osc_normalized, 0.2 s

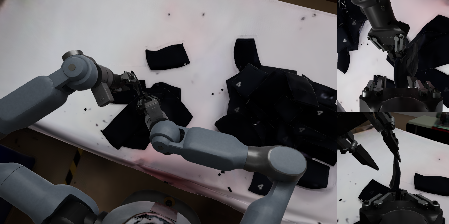R 479 249 281, 58 58 -57, 71 -70 0, 9. L 474 274 349, 42 -24 -88, -58 67 -46, 47. Camera 131 -2 1228, 31 12 -94, 37 -93 0

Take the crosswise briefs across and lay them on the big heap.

[0.000, 0.000, 0.000, 0.000, 0.000, 0.000, 1.00, -0.112, 0.077, 0.147, 0.000, 0.000, 0.000, 0.08]
